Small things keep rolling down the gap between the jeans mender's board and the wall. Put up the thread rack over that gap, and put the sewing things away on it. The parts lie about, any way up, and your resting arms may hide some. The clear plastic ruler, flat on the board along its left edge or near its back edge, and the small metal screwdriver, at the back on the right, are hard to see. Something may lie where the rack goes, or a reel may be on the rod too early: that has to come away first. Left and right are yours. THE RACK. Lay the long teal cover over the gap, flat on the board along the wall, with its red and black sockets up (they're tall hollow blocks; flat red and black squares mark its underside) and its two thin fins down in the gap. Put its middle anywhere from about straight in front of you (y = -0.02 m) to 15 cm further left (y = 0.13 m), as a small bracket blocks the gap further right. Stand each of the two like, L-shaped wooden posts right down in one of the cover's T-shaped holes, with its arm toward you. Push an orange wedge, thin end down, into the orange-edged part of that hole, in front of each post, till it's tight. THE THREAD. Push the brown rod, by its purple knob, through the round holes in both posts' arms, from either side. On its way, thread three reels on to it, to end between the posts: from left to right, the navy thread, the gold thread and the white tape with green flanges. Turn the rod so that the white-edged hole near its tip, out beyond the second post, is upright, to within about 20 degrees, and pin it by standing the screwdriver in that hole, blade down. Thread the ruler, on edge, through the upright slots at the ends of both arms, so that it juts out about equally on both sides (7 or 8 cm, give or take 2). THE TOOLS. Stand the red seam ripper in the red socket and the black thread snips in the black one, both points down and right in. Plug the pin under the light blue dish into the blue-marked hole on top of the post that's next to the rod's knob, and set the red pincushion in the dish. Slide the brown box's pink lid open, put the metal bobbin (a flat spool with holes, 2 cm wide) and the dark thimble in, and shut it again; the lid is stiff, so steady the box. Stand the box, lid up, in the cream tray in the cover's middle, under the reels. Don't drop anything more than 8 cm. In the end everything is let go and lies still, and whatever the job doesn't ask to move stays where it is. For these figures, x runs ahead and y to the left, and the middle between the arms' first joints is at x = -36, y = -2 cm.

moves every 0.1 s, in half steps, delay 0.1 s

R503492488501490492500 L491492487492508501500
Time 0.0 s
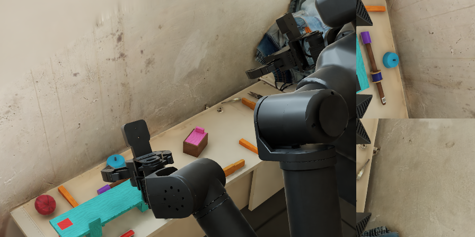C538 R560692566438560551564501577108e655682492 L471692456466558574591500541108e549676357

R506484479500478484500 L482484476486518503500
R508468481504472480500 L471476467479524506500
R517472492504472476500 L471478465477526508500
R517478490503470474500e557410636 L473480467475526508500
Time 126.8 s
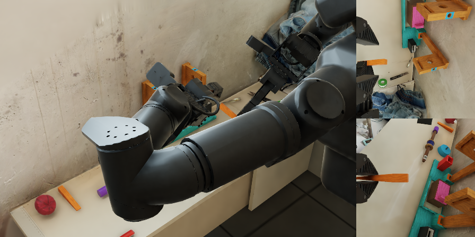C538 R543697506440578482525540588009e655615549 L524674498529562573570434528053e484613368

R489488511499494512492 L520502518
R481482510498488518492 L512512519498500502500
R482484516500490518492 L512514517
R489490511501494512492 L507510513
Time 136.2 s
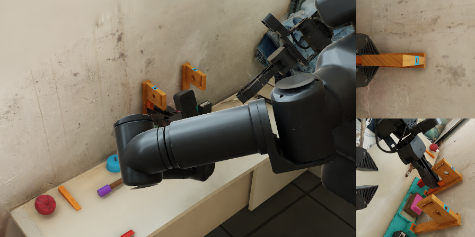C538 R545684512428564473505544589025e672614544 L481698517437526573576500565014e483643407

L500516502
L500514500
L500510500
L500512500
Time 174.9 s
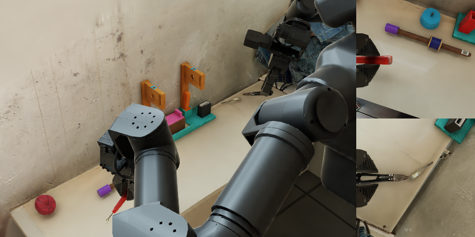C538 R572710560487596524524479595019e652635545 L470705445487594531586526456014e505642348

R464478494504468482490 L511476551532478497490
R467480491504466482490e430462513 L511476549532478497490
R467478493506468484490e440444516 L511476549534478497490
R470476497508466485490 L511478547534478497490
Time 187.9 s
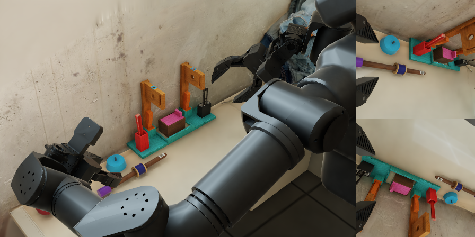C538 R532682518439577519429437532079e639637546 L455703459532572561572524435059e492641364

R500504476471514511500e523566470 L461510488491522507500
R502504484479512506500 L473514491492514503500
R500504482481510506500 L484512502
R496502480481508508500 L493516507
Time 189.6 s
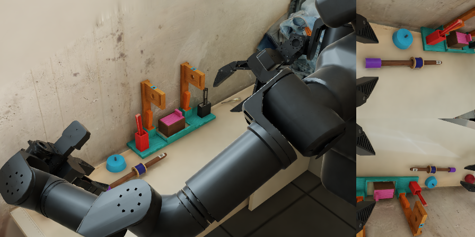C538 R531682509431572503446446564079e645659532 L450709458536577553564522426059e489649377

L507530509502502500490
L509536511500500500483
L505528509500500500487
L505522507500500500492
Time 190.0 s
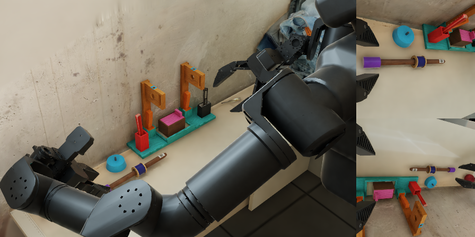C538 R531682509431572503446446564079e645659532 L451716460536576554563523426043e490651380

L504514504
L502512502
L502514502
L504514504
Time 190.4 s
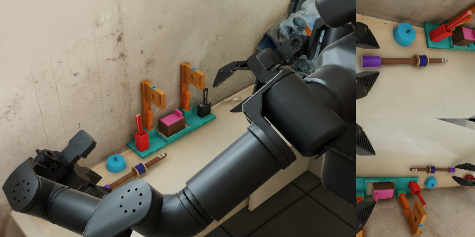C538 R531682509431573503446446564079e645659532 L452719460536577553563523426041e490653381

L504512504
L502508502
L502508502
L502508504
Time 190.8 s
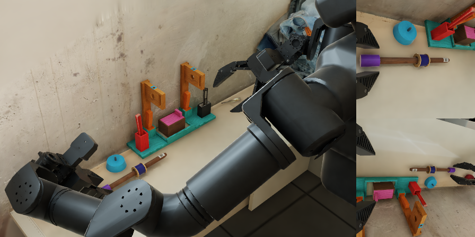C538 R531682509431573503446446564079e645659532 L452721461536577554563523426041e490654383

L502506502500500498465
L500502500500500500465
L500500500500500500474
L500498500500500500484
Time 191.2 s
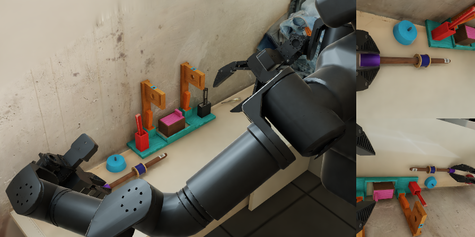C538 R531682509431573503446446564079e645659532 L452721462536576554563523426023e491654383

L500500498498500500484
L500500498498500500484
hold
hold
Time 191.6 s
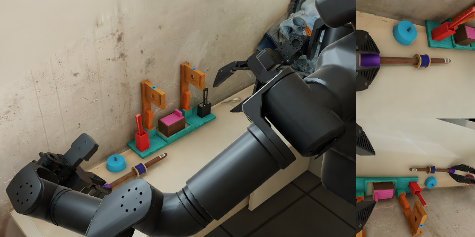C538 R531682509431573503446446564079e646659532 L452721462536577554563523426023e490654382

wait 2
R513500511 L502482498
R526500521 L505464494
R543498534 L509442495
R550496541 L515432495
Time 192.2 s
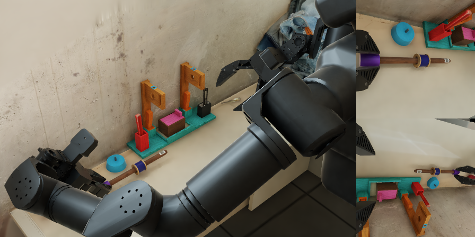C538 R536683512431573503445446564079e652658532 L453715461536577553563522426023e490651378

R546496541 L516438500
R522494518 L533454513
R502494498 L550462525
R491492487 L561464530500502502490
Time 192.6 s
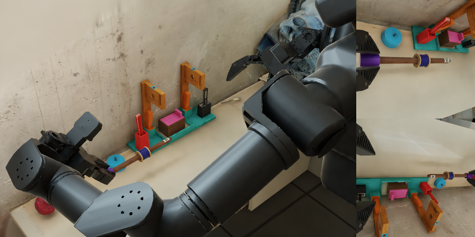C538 R541683517432573503446446565079e661656531 L458705462536577553564522426023e490645371

R493492489 L538478518
R476492476e456518498 L540480518
R458492462e424522500 L548476527500498502490
R445496448 L561468534
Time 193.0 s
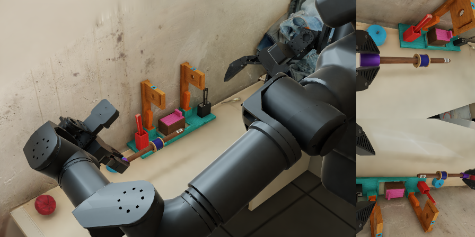C538 R538682513432573504446446565079e655658531 L467700467535578553563522426023e490640366

R465496468 L540480520e503496492
R463494468 L538482518498502500490e502502496
R452496461 L544476524
R444494452 L553470531502500502490
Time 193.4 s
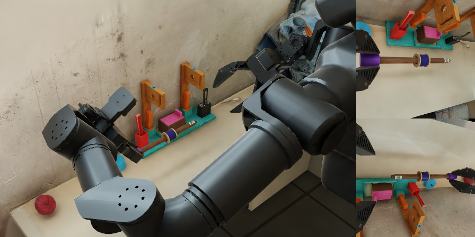C538 R530682506432573503446447565079e641660531 L476696471534579551563521426023e490638364

R467494473e449510485 L528480519
R472496479e464512482 L519488510
R472504475 L513492509
R473502473 L515490512
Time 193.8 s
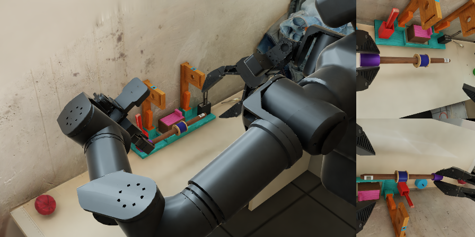C538 R522682498432573503446446565079e628662529 L482693475533579552563522426023e490636363

R476498483 L511490509
R479498488 L509492507
R487498493 L507494507
R488498495e492516481 L502496504
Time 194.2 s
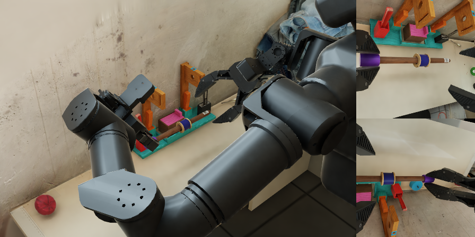C538 R518682495432573503445446564079e622662526 L484692476533579552563522426023e490636363

R488502497e496520476 L500496504
R489510493
R486506495
R486502495
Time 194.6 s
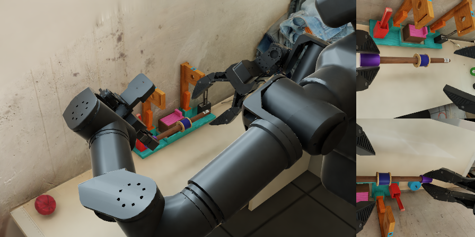C538 R515683494432573503446446564079e621665523 L484691476533579552563522426023e490636363

R492500497
Re504516482
Re506516484
hold
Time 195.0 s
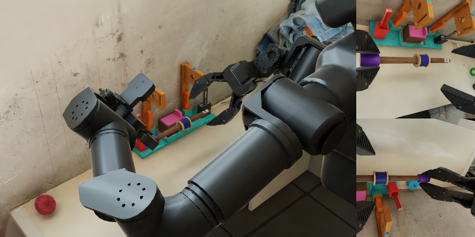C538 R514682494431573503446446564079e620666522 L484691476533579552563523426023e490636363

hold
hold
hold
hold
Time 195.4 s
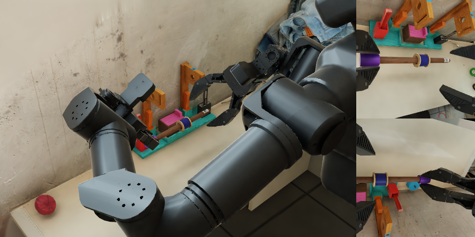C538 R514683494431573503446446564079e620666521 L484691476533579552563523426023e490636363

hold
hold
hold
R488514503500500500489
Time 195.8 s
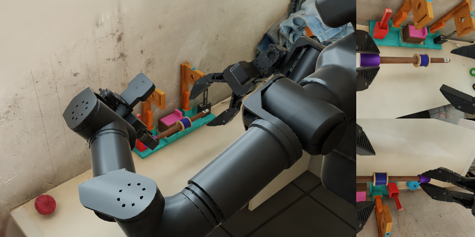C538 R514683494431573503446446564079e621667520 L484691476533579552563523426023e490636363

R476526504502500500489
R474536503500500500482
R476532504500500500487e510528465
R483526504498502500492e507522471
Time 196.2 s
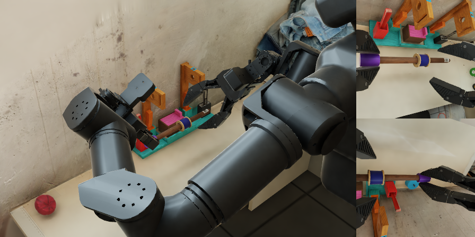C538 R509687495430572504446444563063e622670517 L484691476533579552563523426023e490636363

R488522501
R488518501
R488516501
R492512499
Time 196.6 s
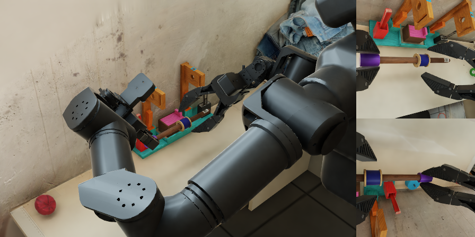C538 R506691495430572504447445564060e622672513 L484691476533579552563523426023e490636363

R492510499
R490512499
R490512501
R492512501
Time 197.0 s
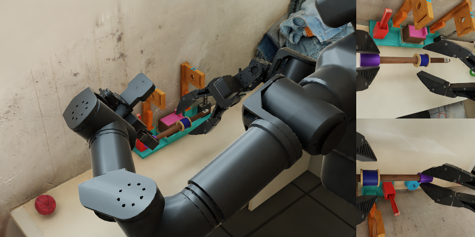C538 R505693495430572504447445564060e622673512 L484691476533579552563523426023e490636363

R494508499500500498460
R498504500500500498460
R500500500500500500462
R500502500500500500480
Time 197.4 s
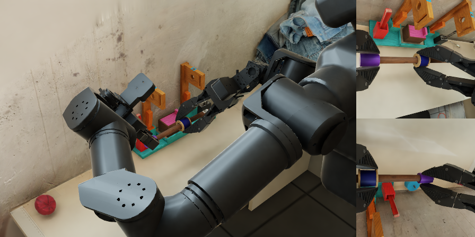C538 R504694495431572504446445564032e621673511 L484691476533579552563523426023e490636363

R500502500500500500482
R500500500500500500482
R500502500500500500482
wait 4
R506500505 L487500489
R511500509 L474500477
R517500514 L463502468
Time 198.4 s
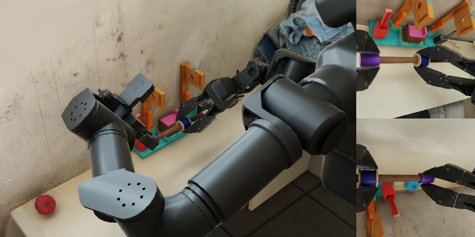C538 R505694496431572504446445564032e622673512 L482691474534578552563523426023e490635363

R517498514 L459502466
R517498514 L457502466
R517498514 L459502466
R511498507 L474502477
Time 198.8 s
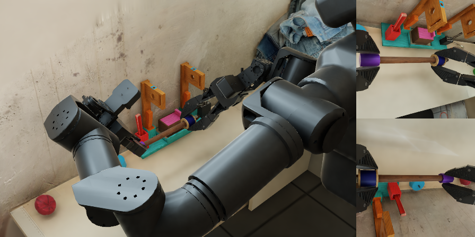C538 R508694499431572504446445564032e626673513 L475691468533578553563523426023e490631361

R508496505 L478502482
R507496507 L478500480
R509498507 L476500479
R508498505 L481502484e502506500
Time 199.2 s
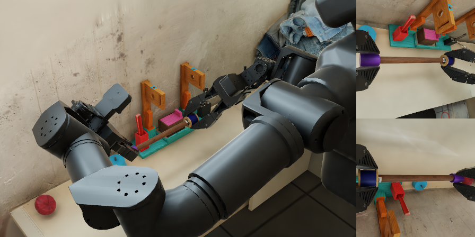C538 R510694500431572504446445564032e628673514 L471691465533578553563523426023e490629360

R506496503 L487502487e502508500
R506496505 L489500491
R506496505 L487500489
R504498502 L487500489
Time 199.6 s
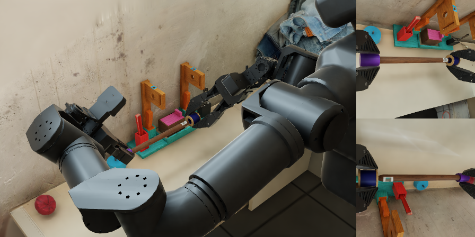C538 R511694501431572504446445564032e630673515 L468691463533578552563523426023e490630360

R504498502 L487500489
R504498502 L491502491
R502496502 L495500493
R500496500 L496500496
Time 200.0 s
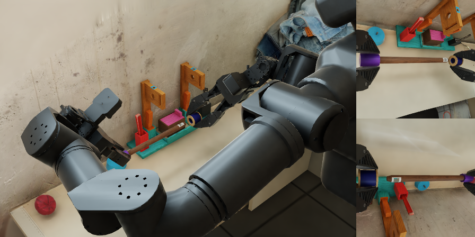C538 R511694502431572504446445564032e630673515 L467691461533578553563523426023e490630360

hold
hold
hold
hold
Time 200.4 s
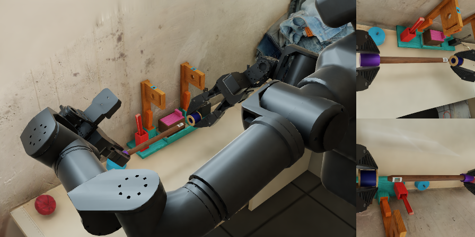C538 R511694502431572504446445564032e630673515 L467691461533578553563523426023e490629359

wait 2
R497486510502500502490 L491490493
R494474519 L481482484
R488452535507500507490 L463466472498500500490
R483434547513500509490 L454458461
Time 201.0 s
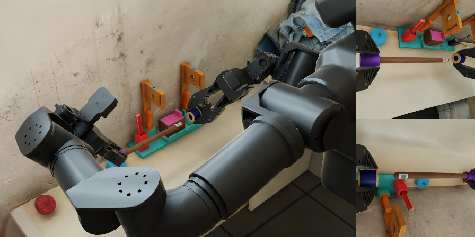C538 R510690505430571505447443563032e630671517 L464688457534579551563521425023e489629360

R483432551513500511490 L443460490498498500490
R483434549513500511490 L440474516
R488444543511500509490 L444478533500498498490
R474466538511500509490 L447474551502498496490
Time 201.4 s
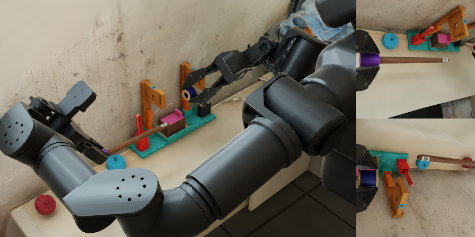C538 R507677514425565511451434557032e629668522 L453683457535580549563519425023e487634368

R460488534509500507490 L444482553
R461502530506502505490 L452486556
R462510520 L463486547502498498490
R465520511 L474490540e483486549
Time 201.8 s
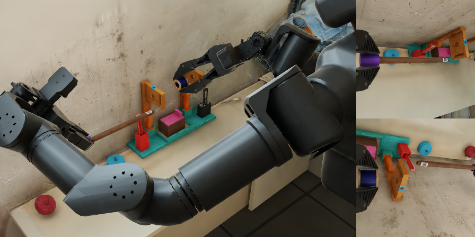C538 R500676519422561514454429554032e627667522 L443681466536580549564518425023e484640383

R471522505 L483494532e486480537
R477518506 L484496522
R479514506 L488498521
R487508505e491492505 L495498514
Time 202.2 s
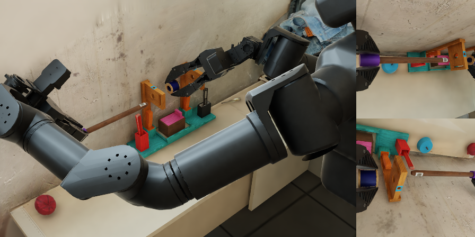C538 R496680520422561514454429554032e624668521 L441680471536579549564518425023e482639390

R490506503e493492507 L499498510
R490508503 L503498512e494486499
R488512503 L505500515e494484499
R486510501 L501502508
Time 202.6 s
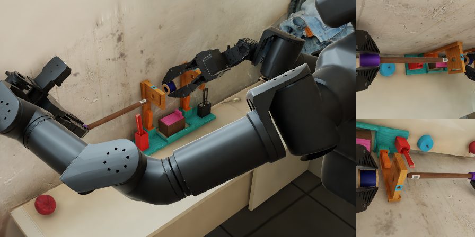C538 R493681521422561514455429554032e623667521 L441680474536579549564518425023e481638392

R488510501 L503500512
R492506501 L501498510
R496502500 L501498506
hold
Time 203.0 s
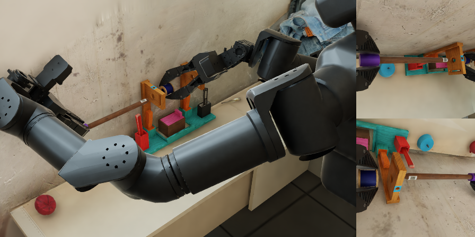C538 R492682521422561514454430554032e622667521 L441680475536579549564518425023e481637393

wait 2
R498500498500498500490 L502500502500500496490
R498500498500496500490 L502500502501500494490
L504500504
R501500506 L506500505
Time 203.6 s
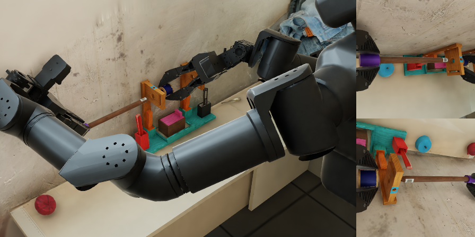C538 R491682520422561512453430554032e622667521 L441680476537579549564516425023e481637394

L508500505
L508500505e497488494
L506502503e497486492
L504502500
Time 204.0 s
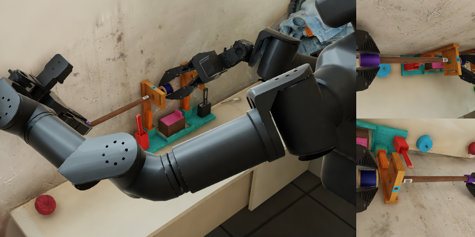C538 R491682521422561513454429554032e622667521 L442680477538578550564516425023e480636393

L508500505
Re499492510 L507498507
Re499492510 L507500507
L509502507
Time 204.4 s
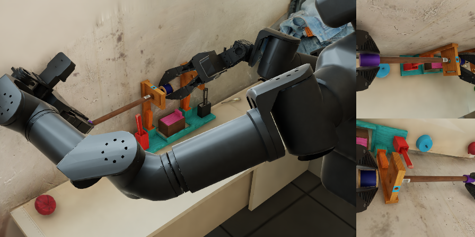C538 R491682521422561512454430554032e622666522 L444680478538578549564516425023e480635392

R498498496 L509502507
R498498496 L510500505e497490492
L510500505e497488492
L508500505
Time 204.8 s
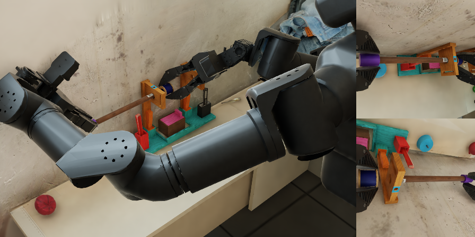C538 R491682521422561513453429553032e622666522 L446680479538578549564516425023e480635391

L506500505
hold
hold
hold
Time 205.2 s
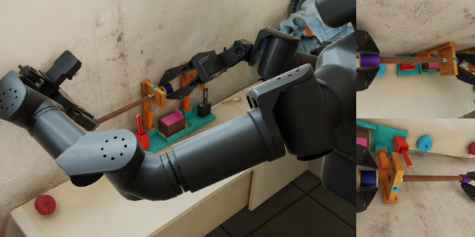C538 R491682521422561513453429554032e622666522 L447680480538578549564516425023e480634391

R498500498 L508500505
R495500493 L515500512
R497500494 L520502516
L522502516
R500502504 L524502517
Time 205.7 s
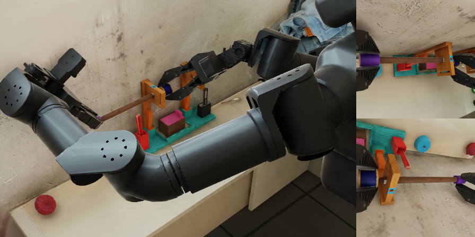C538 R491682520422561512453430554032e622666522 L450680483538578550564516425023e480634390

R500502504 L524502519
L517500514
L515500512
L517500514
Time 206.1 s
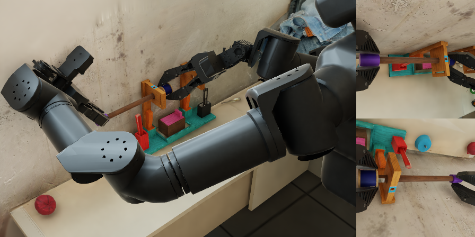C538 R491682520422561513454429554032e622666522 L453680486538578549564516425023e480635390

L517500514
Re501492510 L511502507
Re501492510 L509502507
L511502509
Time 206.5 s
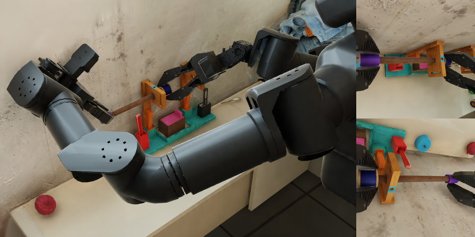C538 R491682520422561512454429554032e621665523 L455680488538578550564516425023e480635389

L513500509
L513500509
L507502507
L504502502
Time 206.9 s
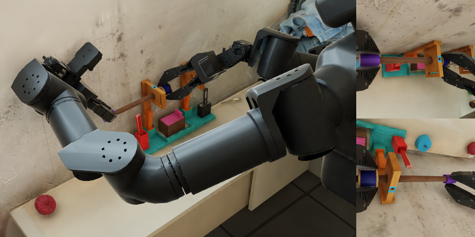C538 R491682520422561512454429554032e621665523 L457680489538578549564516425023e480635390

hold
hold
hold
R500500500498498500514
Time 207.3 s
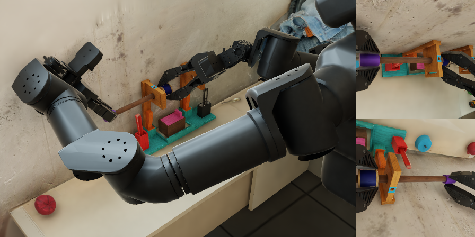C538 R491682520422561512453430554032e622665523 L457680489538578549564516425023e480635390

R500500500498498500514
R500500502500500500511
R500500500500500500505
hold
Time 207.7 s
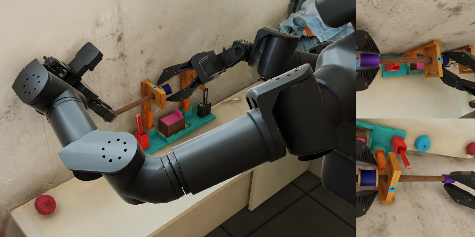C538 R491682520422561512453430554044e622665524 L457680489538578549564516425023e480635390

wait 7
R514490497
R529478495
R545462494
R555456493
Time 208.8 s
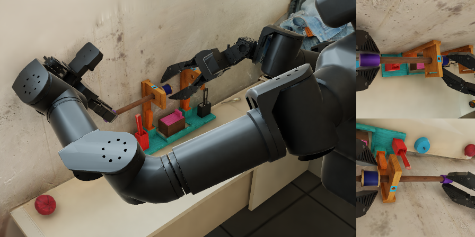C538 R496678519422561511453430554044e625664525 L457680489538578549564516425023e480635390

R561460496500500498500
R566466501
R546476503500502498500
R549488509499502494500
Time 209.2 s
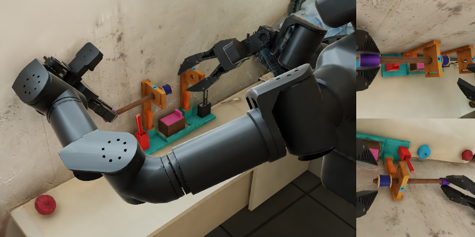C538 R507672518423563511452431554044e631662529 L457680489538578549564516425023e480635390

R561496514495500489500
R570496521495502489500
R543496516499502494500
R545500513497500492506
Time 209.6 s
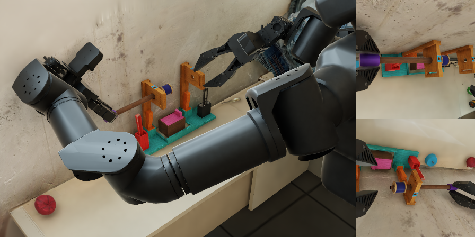C538 R519671521428568510448436556044e639658533 L457680489538578549564516425023e480635390

R563500514493500487506
R572496523493502487505
R543498514497502494500
R545498517497502492500
